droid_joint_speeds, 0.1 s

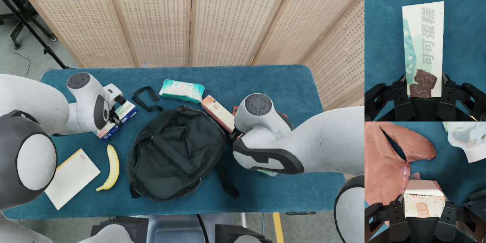R joints -19 16 19 -145 -43 163 127, 471 -225 56, 13 -11 -99, -72 67 -17, 49. L joints 7 21 2 -138 -3 160 5, 490 331 37, 2 0 -100, -62 -79 -1, 46. Camera 172 -3 856, 38 3 -93, 7 -100 -1

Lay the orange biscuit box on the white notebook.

[0.01, -0.01, -0.01, -0.01, 0.02, 0.01, -0.02, 0.20, 0.02, 0.00, -0.01, 0.00, 0.01, -0.01, -0.01, 0.18]
